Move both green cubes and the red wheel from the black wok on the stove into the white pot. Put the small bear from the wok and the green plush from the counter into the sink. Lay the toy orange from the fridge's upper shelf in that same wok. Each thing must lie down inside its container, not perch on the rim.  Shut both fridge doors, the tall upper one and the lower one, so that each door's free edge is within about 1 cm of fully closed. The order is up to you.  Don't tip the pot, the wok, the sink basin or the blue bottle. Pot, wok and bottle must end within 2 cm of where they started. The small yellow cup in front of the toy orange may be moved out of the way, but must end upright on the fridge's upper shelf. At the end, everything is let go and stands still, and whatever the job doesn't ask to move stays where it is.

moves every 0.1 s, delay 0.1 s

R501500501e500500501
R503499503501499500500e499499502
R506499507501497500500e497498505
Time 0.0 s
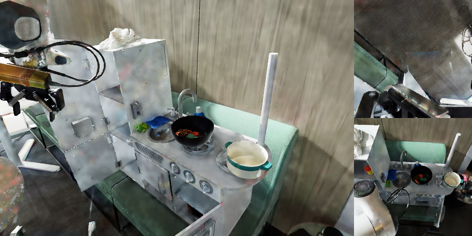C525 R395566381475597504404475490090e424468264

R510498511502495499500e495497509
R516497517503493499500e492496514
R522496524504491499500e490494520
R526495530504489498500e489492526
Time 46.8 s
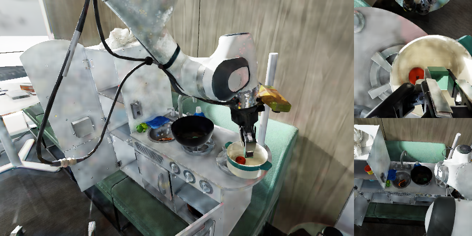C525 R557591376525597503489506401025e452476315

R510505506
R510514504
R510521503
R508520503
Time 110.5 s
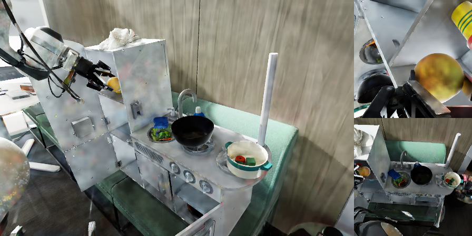C525 R430562466578558525512448584064e395485336

R477489453501500502490
R487490450500499502490
R496492447499499502490
R511496447499499503490
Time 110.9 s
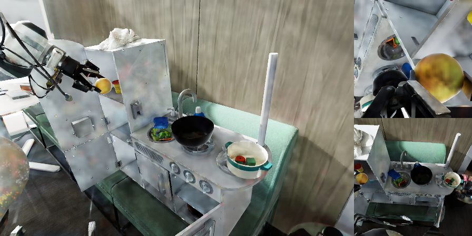C525 R422561454577560522514451586064e396479329

R521498447499499504490
R529500449499499505490
R532502451499499505490
R535503453498499505490
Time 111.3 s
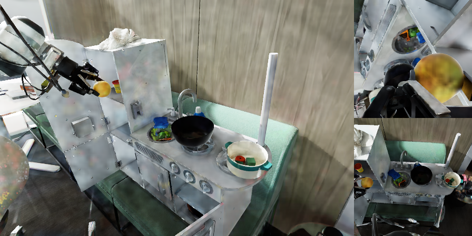C525 R426561442575563519516455588064e403473321

R536505455498498505490
R537506458498498505490
R538507461497497506490
R539509466497496506490
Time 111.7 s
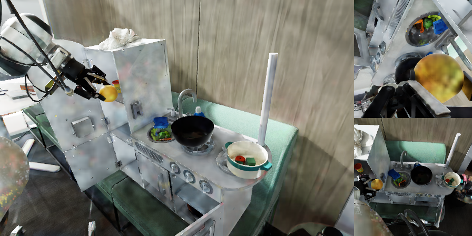C525 R437562430573567514519460589064e412469313

R540510470497495507490
R541512475497495507490
R542513479497495508490
R543514484497495507490
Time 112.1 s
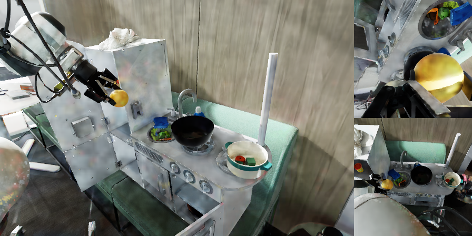C525 R449564422570571509522466592064e419467308

R543514488497495507490
R543515493497496507490
R543516496497496507490
R542517500496496508490
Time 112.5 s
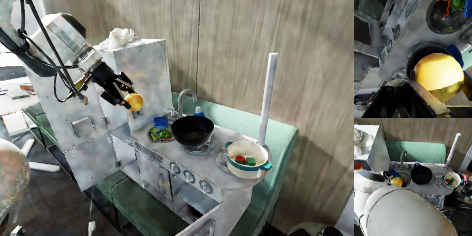C525 R464566418567574506523473594063e423466306

R542518502496497508490
R542518506496498507490
R544517509496498506490
R545516512496498505490
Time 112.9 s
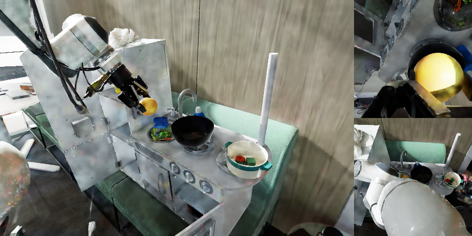C525 R476570417561579502523480595063e424467308

R547515513496498504490
R548517513496498503490
R548518512497498503490
R547522511497499502490
